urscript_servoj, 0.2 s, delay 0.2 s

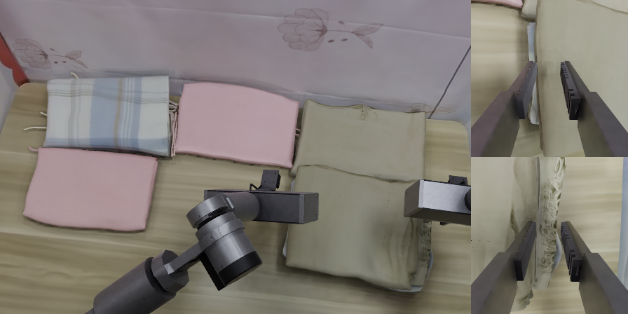R joints 126 -89 -83 -106 -6 132 -5, 374 -340 131, 19 -4 -98, -10 -99 2, 22. L joints -98 -121 150 -88 17 85 -54, 400 -89 119, 39 -41 -83, -15 -91 38, 21. Camera 67 -9 964, 44 2 -90, 5 -100 0
servoj([2.2066, -1.5537, -1.4518, -1.8586, -0.1001, 2.2996, -0.0841]) # right
rq_move(194) # right
servoj([-1.7029, -2.1123, 2.6203, -1.5435, 0.2928, 1.4901, -0.9472]) # left
rq_move(196) # left

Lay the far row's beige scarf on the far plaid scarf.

servoj([2.3793, -1.5482, -1.4310, -1.5757, -0.1093, 2.0630, -0.0825]) # right
rq_move(195) # right
servoj([-1.8264, -2.1451, 2.4676, -1.4383, 0.2835, 1.3982, -0.9796]) # left
rq_move(195) # left
